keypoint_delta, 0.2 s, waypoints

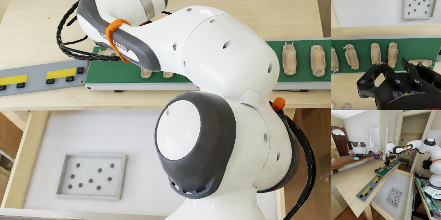R -192 766 632, -2 100 0, -99 -2 14, 47. Camera 848, -15 85 50, 98 17 0

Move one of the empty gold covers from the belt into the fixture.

R501499496505498498505501501
